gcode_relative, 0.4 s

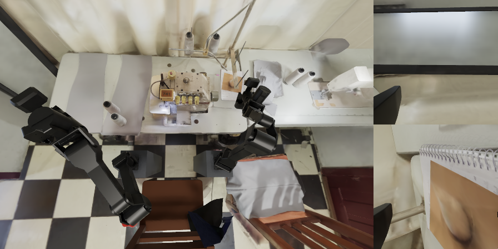R 421 -373 61, 87 -4 -50, -49 12 -86, 77. L 187 443 351, 54 83 -11, 21 -1 98, 71. Camera -3 -11 812, 26 -5 -96, 0 -100 5

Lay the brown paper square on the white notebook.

T1 G91 G1 X-23.4 Y1.3 Z-0.2 A0.0 B0.0 C0.0 S76.4
T2 G91 G1 X0.0 Y0.0 Z0.0 A0.0 B0.0 C0.0 S70.8
